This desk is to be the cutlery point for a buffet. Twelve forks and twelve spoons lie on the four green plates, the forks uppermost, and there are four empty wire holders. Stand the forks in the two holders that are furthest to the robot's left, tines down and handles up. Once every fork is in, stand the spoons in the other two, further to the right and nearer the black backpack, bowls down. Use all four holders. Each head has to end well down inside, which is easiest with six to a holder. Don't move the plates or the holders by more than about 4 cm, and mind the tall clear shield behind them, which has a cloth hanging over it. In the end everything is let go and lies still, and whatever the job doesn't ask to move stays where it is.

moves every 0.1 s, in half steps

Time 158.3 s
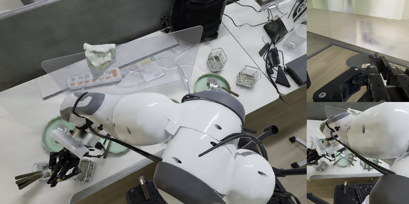C568 R409684242448518417415501553015e520587260

R486502503
R492502503
R498500504
R502496504
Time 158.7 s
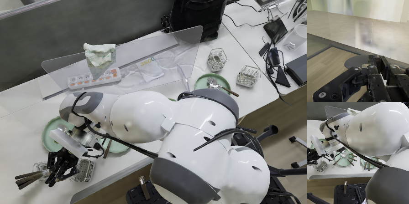C568 R408685242447517417416500554015e519588262

R504496502
R504496500
R504496498
R504496496
R504496498
R504496498
R504496498
R504496498
R504496498
R504496498
R504498498
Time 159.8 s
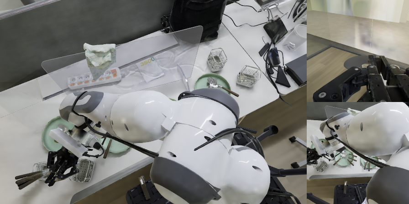C568 R407685242447517417416500554014e519588262

R504498498
R506500498
R506500498
R504502498
hold
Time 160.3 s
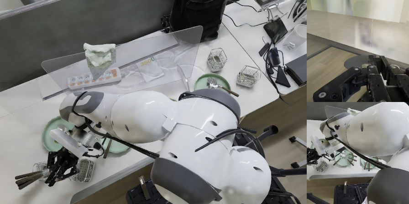C568 R408685242447517417416500554014e520588261

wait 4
R502514502
R502530502
R504556506
R503578510
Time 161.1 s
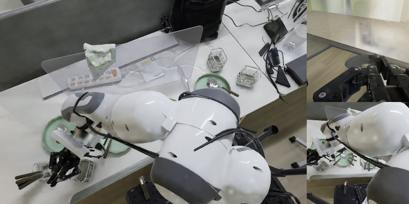C568 R409687242447517417416501554014e519589262

R501592514
R499594514
R495586512
R491574511
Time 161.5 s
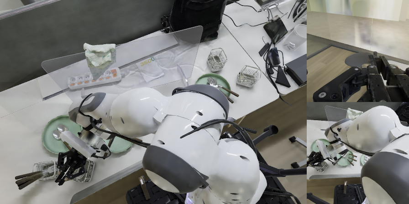C568 R411696243446516417416502555014e516592266

R487562511
R485554511
R487548511506496502490
R487542509506496502490
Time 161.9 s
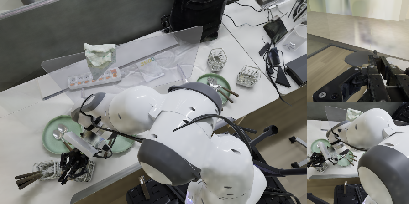C568 R411701243446516417417502555014e514595269

R487542509
R487542507
R489544507
R489540507
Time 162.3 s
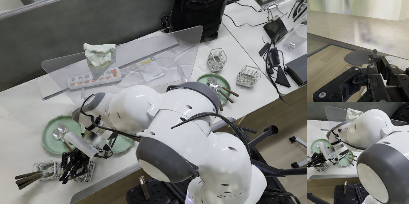C568 R411704244446516417416502555014e513597271

R489536507
R488532505
R488528505
R488524503
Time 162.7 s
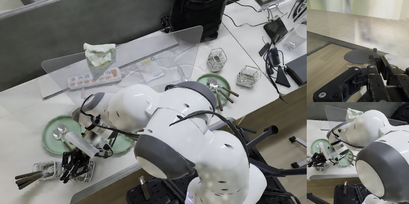C568 R411706245447517417416501554014e512598272

R490518501
R494510498
R498504498
hold
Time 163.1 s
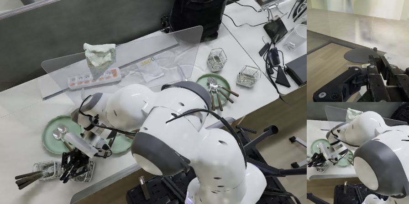C568 R409709245447517417416500554014e510600273

R502496500
R504494500
R504496500
R504496500
R504494500
R504494498
R504494498
R504494498
R504496498
R504496498
R504498498
